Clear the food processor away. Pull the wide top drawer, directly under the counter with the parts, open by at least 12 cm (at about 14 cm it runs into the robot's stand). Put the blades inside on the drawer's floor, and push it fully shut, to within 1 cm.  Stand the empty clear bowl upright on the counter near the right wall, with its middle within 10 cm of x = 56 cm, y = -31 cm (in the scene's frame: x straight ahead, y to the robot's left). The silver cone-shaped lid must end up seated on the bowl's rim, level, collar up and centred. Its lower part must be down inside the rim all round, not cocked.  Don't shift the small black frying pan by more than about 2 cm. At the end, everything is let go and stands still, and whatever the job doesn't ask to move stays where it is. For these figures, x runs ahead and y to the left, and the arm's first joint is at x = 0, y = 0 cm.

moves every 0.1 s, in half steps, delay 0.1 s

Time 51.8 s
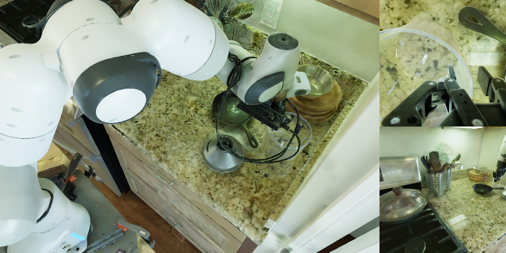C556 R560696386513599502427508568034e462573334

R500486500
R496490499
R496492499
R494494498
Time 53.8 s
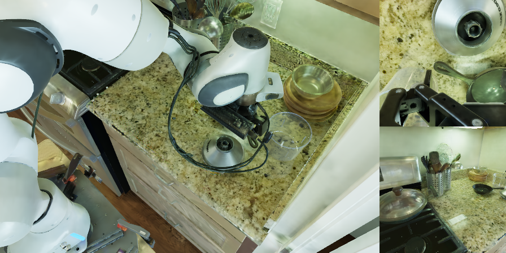C556 R531680370508599506428502569087e435553323

R448492478507496498500
R475492491507496498500
R494492500507496498500
R502494505507498498500
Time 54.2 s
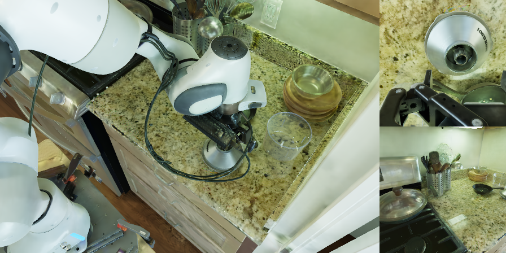C556 R522680366508599507427501568087e427550321

R506496506507498498500
R506496506507498498500
R504496506
R503496503
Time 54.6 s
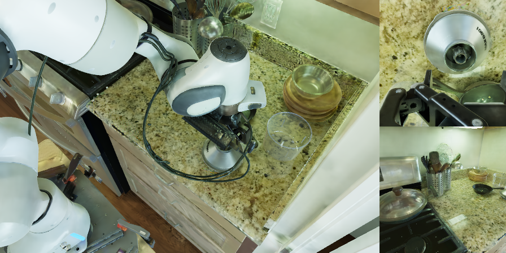C556 R522680366509599509427500568087e426550321

hold
hold
hold
hold
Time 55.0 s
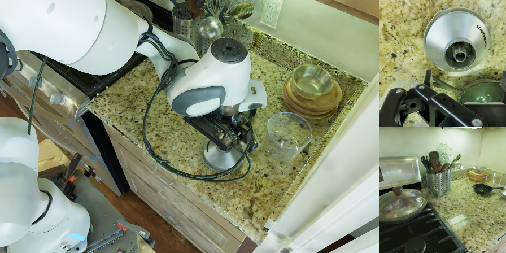C556 R523679366509599511426500568087e426550321

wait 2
R500524500
R498548499
R500572500
R501588503
R505588504
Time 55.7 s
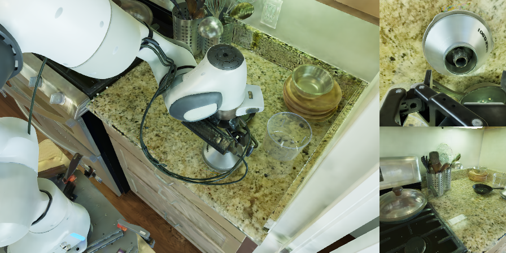C556 R522682366510599511427500568087e427550321

R506582506
R509556505
R509534505
R509518505
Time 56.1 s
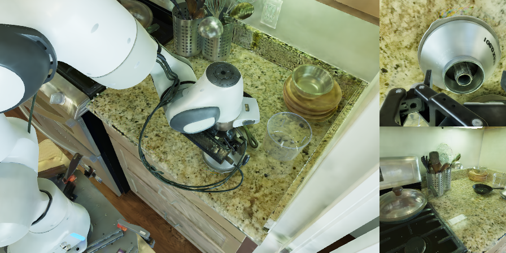C556 R521694366509599511427499569087e435553323

R511510506
R511508506
R509508505
R509508505
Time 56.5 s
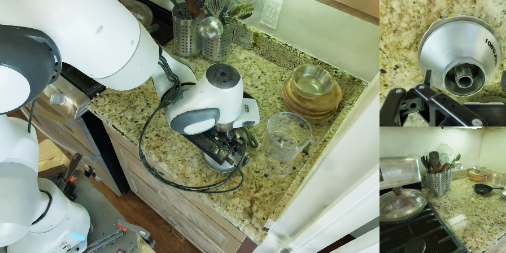C556 R521695366509599511426499568087e437553323

R508506503
R506504502
hold
hold
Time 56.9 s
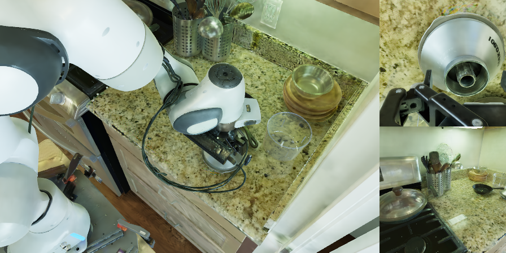C556 R522696366509599511426500567087e438554323

hold
hold
R498498499
R498498499
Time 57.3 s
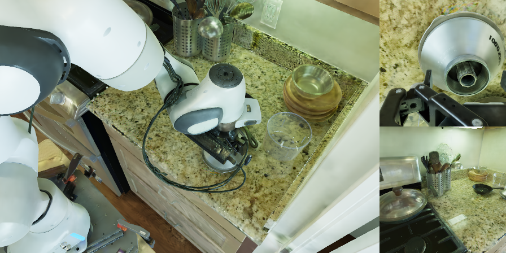C556 R523696367509599511426500568087e438554324

R498498499
R498498499
R498498499
R498498499
R498498499
R498498499
R499498497
R499498497
R499498497
R498498499
R498498499500500500460
R496498499500500500460
R496498499499500502460
R496498499499500502460
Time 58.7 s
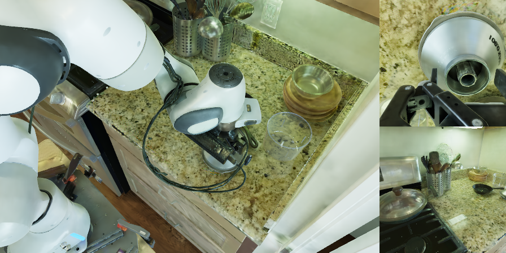C556 R523696367509599511427500568069e438554324

R496498499499500502460
R496500499499500502460
R496502499499500502460
R498500499500500500460
